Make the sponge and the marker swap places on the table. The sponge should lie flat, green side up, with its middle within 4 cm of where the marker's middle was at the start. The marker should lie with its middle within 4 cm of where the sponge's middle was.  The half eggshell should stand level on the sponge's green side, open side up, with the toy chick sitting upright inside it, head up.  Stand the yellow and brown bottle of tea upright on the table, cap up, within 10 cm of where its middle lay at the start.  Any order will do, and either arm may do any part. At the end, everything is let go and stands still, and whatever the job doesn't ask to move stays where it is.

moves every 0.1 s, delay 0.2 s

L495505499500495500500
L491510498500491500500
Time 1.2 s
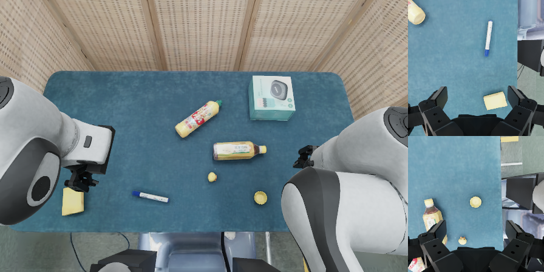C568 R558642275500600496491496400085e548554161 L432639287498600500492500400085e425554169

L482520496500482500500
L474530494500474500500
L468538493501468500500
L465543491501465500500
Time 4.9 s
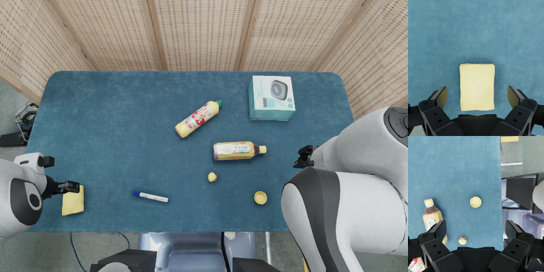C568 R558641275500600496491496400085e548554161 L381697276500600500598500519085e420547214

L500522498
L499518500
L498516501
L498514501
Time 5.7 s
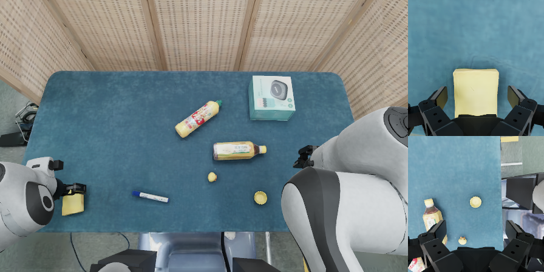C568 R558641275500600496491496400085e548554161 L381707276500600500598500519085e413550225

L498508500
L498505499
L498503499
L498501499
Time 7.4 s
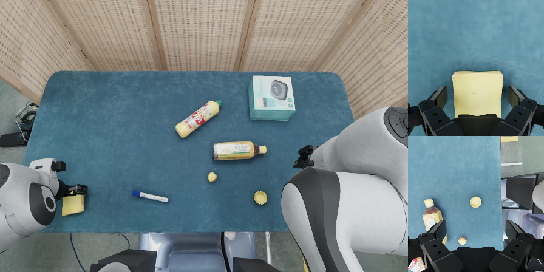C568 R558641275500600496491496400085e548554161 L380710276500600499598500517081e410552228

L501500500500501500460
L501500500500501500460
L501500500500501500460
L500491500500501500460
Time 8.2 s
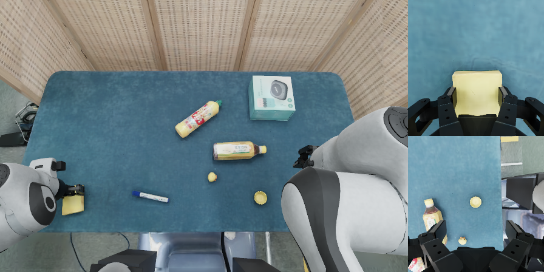C568 R557641275500600496491496401085e549553161 L380709276501600500599500516052e413551226

R450521500489509523500 L554450505515512473490
R439527500486512528500 L561454505517514470490
R434529501484513531500 L562458504518514469490
R431530501483514532500 L562463504518514469490
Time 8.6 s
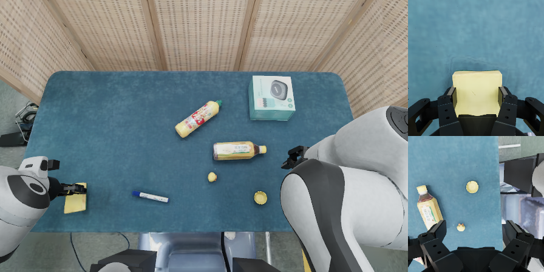C568 R545645275480598492486489402085e551552165 L392698277525597508597475505052e419547216

R431530501482514532500 L562465505518513469490
R432531502483513532500 L562467507519513468490
R433532502484513532500 L561468509519513468490
R434533502485512532500 L559469511519512468490
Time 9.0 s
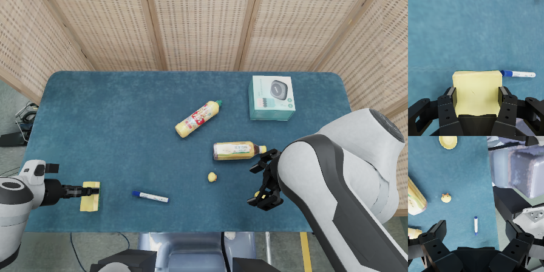C568 R524652275447583482480467408085e554548178 L410689277555582516583447487052e421546209

R435534503485513531500 L557470512518512468490
R436534503486513531500 L556473512518512468490
R436535503486512531500 L555475512517513467490
R435534503486512531500 L555476513517513467490
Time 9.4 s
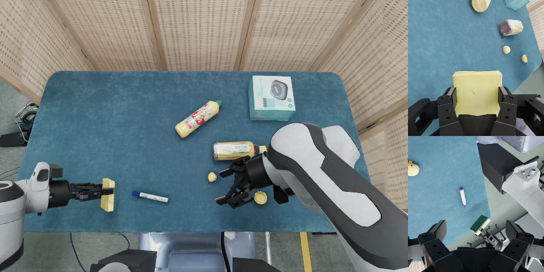C568 R503659275420557481482447417085e554547196 L427681278580558518560428466052e419547212

R436534504486512532500 L554477514517512467490
R438534505487512531500 L551478514516511468490
R440534507487511530500 L550479514516511469490
R449531508490509524500 L541482513514509473490
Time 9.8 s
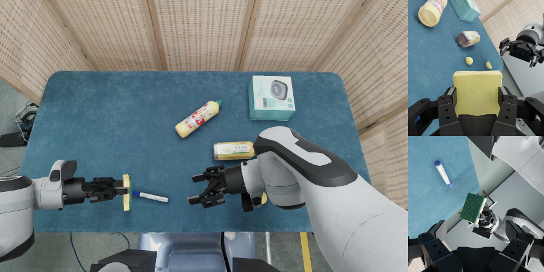C568 R481667275403522488493430429085e547551220 L445673279597524511526420446052e414551227

R458527508492507520500 L534485513512507478490
R473520508496504513500 L521489513508503485490
R485512508498502508500 L512491512506501490490
R493506507500502504500 L506491511504499493490
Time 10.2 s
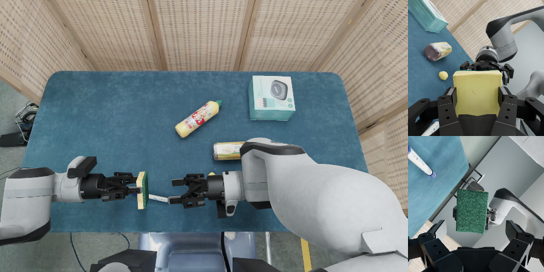C568 R470673275400504493501423436085e542557235 L454671280600506504507421439052e411555238

R496502506 L504490510504498495490
R497500504 L504489509504498495490
R497500502 L504489508503498496490
R497501501 L503491506502498497490
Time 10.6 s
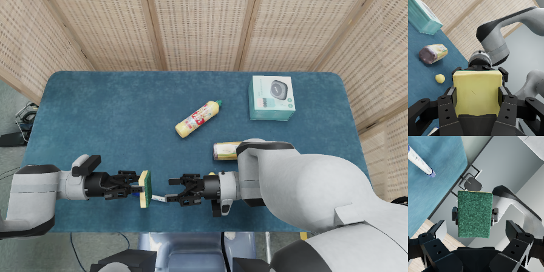C568 R469674276400502494502423436085e540560240 L455671281600503503505422437052e410557241

R498502500 L502495504
R499503499 L501497502
R499502500
hold
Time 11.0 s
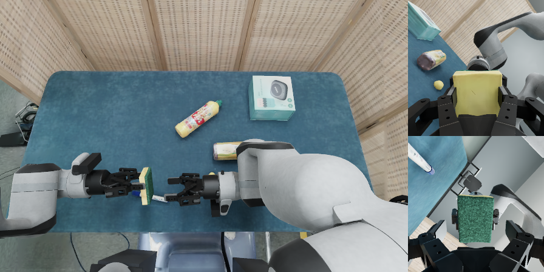C568 R468674276400500495503424436085e540561240 L456669283600500505503423436052e410557241

hold
hold
hold
hold
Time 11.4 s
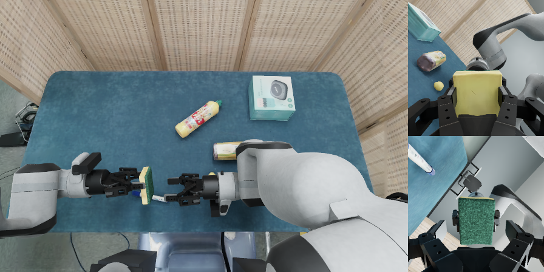C568 R468674277400500495503424436085e540561241 L455669283600500505504423436052e410557241

hold
R490500498
R481500498
R475501497
R480503497
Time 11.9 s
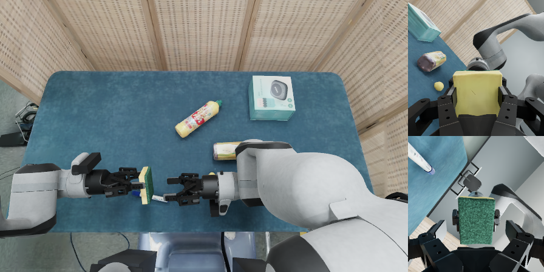C568 R466674277400499496503424436085e539561241 L455669283600500505504423436052e410557241

R483505498
R487507500
R488507501500499497500
R488507501500499497500
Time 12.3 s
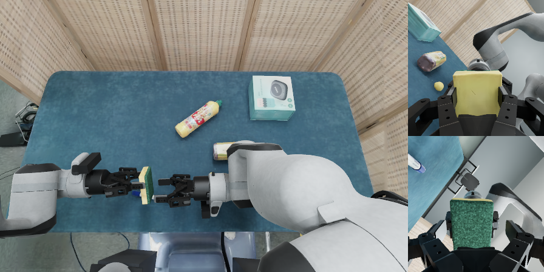C568 R460673275400497495505423436085e537562241 L455669283600500505504423436052e410557241

R489507501500499497500
R489507501500500497500
R489507500499500496500
R490507500499500496500
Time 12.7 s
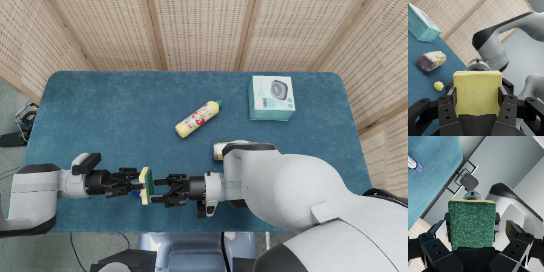C568 R457673275400497494506424436085e536562241 L456669283600500505503423436052e410557241

R493507500500500496500
R496506501500500497500
R499506502499500497500
R500506502499500497500
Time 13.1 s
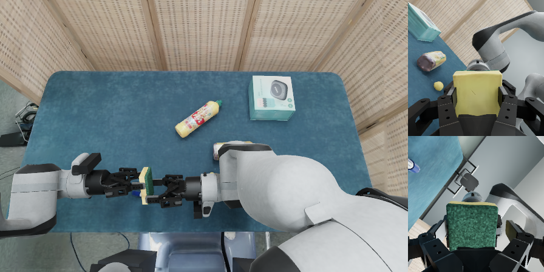C568 R455673275400497495506424436085e535562241 L456669283600500505503423436052e410557241

R500506502499500497500
R500506501499500497500
R499505501
R499503501
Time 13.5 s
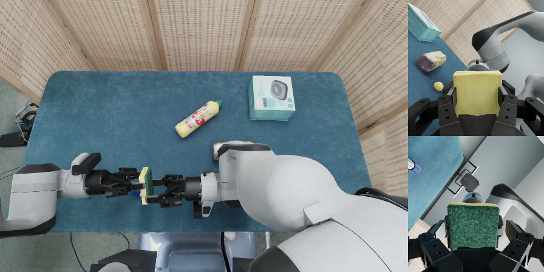C568 R455674275400498495505424436085e535562241 L456668283600500505504423436052e410557241

hold
hold
hold
R500499500500500500460
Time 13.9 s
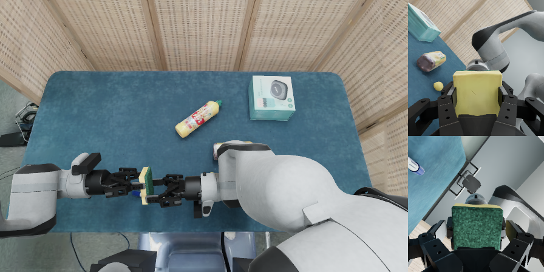C568 R454675276400500495504423436085e535562241 L456668283600500505504423436052e410557241

R500499500500500500460
R500499500500500500460
R500499500500500500460
R500499500500500500460
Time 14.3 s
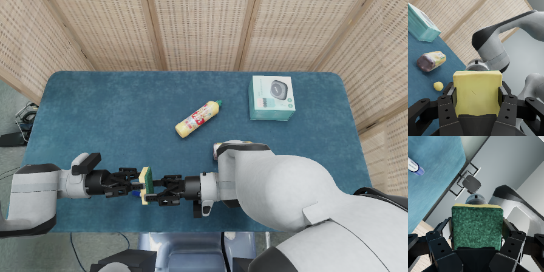C568 R454675276400500495504423436062e535562241 L456668283600500505504423436052e410557241

R500499500500500500460
R500499500500500500460
R500499500500500500460 L501499499500501499533
L501499499500501499533
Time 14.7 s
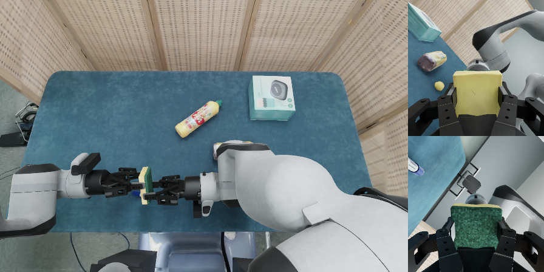C568 R454675276400500494504423436054e535562241 L455669283600501506504423436052e410557241

L501499499500501499533
L500499499500501499525
R510499500 L492500499501501501516
R519500501501500499490 L483502498501502502507
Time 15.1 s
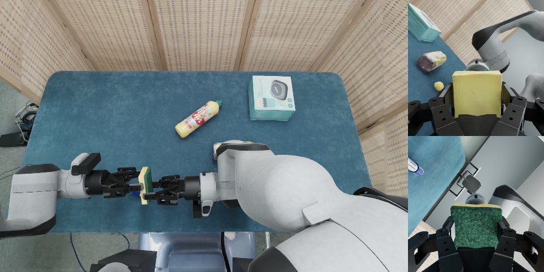C568 R454675276400500494504423436054e535562241 L455668283600500505504423436081e410557241

R533502502503498490490 L481507497506507510500
R545504502505496480490 L480511498510511517500
R549502502506494472490 L485516499514514524500
R549497501508493468490 L491517498517517528500
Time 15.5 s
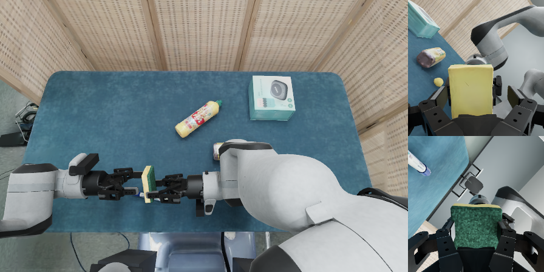C568 R459678278401508494498424435054e536560238 L452670281600506500504425434084e411556239

R545494498508493466490 L497518497518519530500
R543495495509492466490 L500518496519520530500
R540497492508492465490 L501518495519520530500
R540500492508492465490 L501518493519519530500
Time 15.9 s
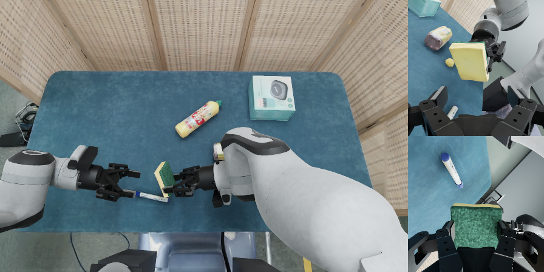C568 R474680282412546490474436428054e541553224 L450676280591538484511440421084e417551230

R539503492508492465490 L501518492519519530500
R539505493508492464490 L500518491518519530500
R538506493508492464490 L500517491518519530500
R538507494508492464490 L500517492518518530500
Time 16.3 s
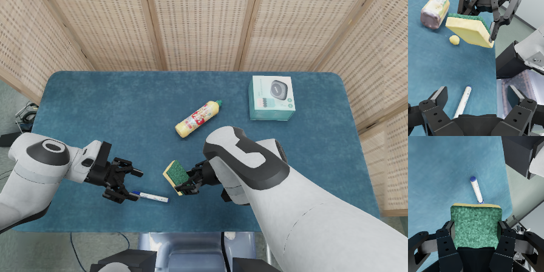C568 R484681284435576490459454421054e544548213 L450682278571566476509458410084e423548220

R538507495508492464490 L500516493518518530500
R539508496508492464490 L500516493517518530500
R539508496508493465490 L500515493517518530500
R540509497507493467490 L499515494518518530500
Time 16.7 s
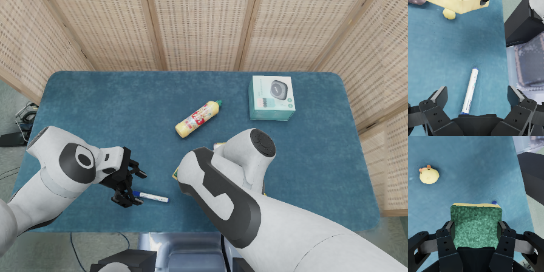C568 R492682285464593493453475416054e544547208 L451687277547585477502473404084e428546211

R536508496506495472490 L499515495518517529500
R533508497505496477490 L500514496517516528500
R525506495503497485490 L500511497514514522500
R519505494501498491490 L500508498512511517500
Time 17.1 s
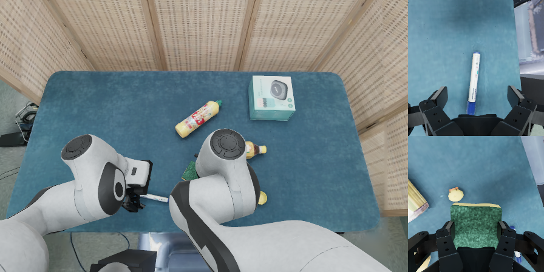C568 R499683286493600499453496412054e544547206 L451692275514598486489487401084e433546204

R516505493500498495490 L499504500508507510500
R515505493499498496490 L498501502505503506500
R515505493499498496490 L497500503503501503500
R515505493499498496490 L497499504503500502500
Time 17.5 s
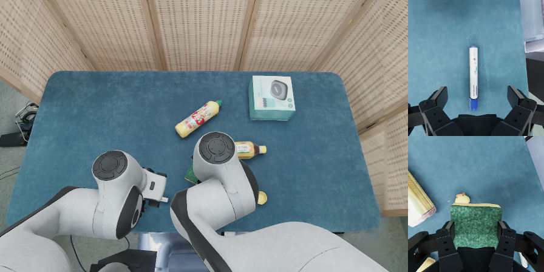C568 R501684287497600501453499412054e544547206 L451695274500600492481493402084e436547202

R512504493499499497490 L498499504
R508502494 L498499504
R504499496 L499499503
R501498498
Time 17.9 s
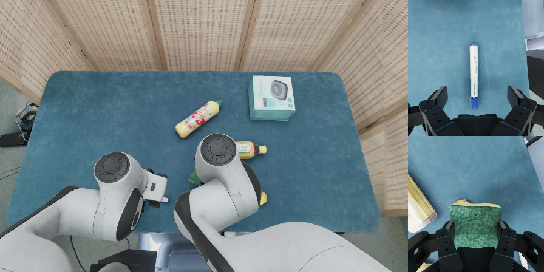C568 R504685285499600500454500411054e544547206 L451695274499600494481494402084e436547201

R500497499
hold
hold
hold
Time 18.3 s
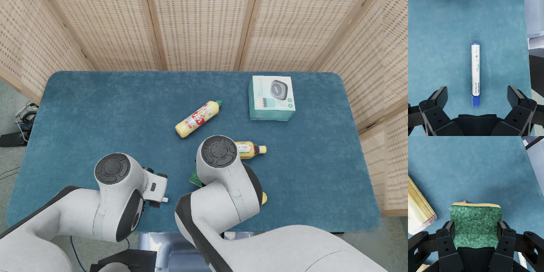C568 R504685285500600500454500411054e544547205 L451694275498600495481495402084e436547201

hold
hold
L500512500500500500460
L501522500500501500460
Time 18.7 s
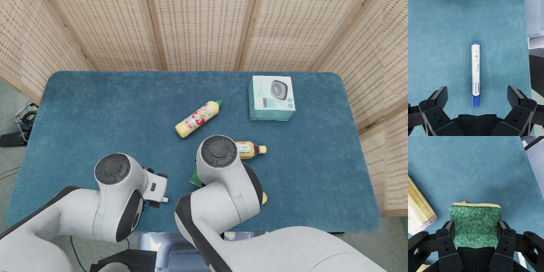C568 R504685285500600500454500411054e544547204 L451694275498600495481495402084e436547202

L502529499499501499460
L504526498498500499468
L505525499497500498478
L505523500497500498486
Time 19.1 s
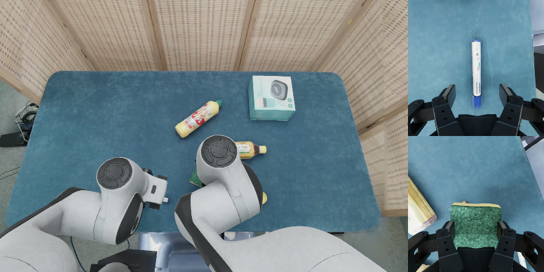C568 R504685285500600500454500411054e544547204 L450699275497600497480497402053e436547206

L505521501498499498500
L506519502498499498500
L506517502498499498500
L506516502498499498500
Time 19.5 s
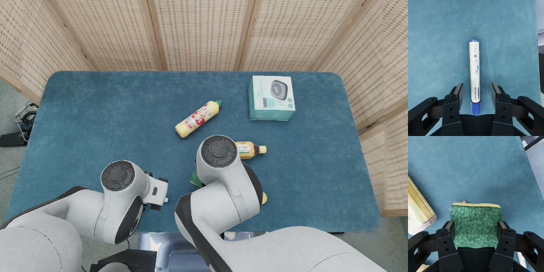C568 R504685285500600500454500411054e544547204 L449704274496600497480496402039e435547215

L506516503498499498500
L506516503498499498500
L506513503497499498500
L505510504497499498500
